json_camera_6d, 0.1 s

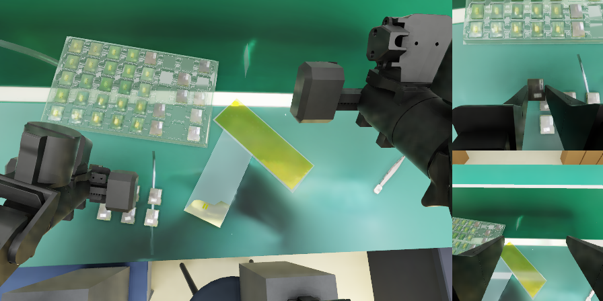R 158 -100 381, -12 -55 82, 99 -2 14, 85. L -238 41 522, -6 -18 98, 99 14 9, 21. Camera 590, 12 -27 -95
{"right": {"position": [0.158, -0.100, 0.381], "rotation": [0.063, -0.832, -0.551, 0.990, -0.016, 0.139], "gripper": 0.085}, "left": {"position": [-0.238, 0.041, 0.522], "rotation": [0.155, -0.974, -0.167, 0.986, 0.142, 0.089], "gripper": 0.021}}

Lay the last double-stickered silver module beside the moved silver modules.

{"right": {"position": [0.158, -0.100, 0.382], "rotation": [0.063, -0.832, -0.552, 0.990, -0.017, 0.138], "gripper": 0.085}, "left": {"position": [-0.262, 0.094, 0.513], "rotation": [0.160, -0.975, -0.156, 0.985, 0.148, 0.089], "gripper": 0.017}}
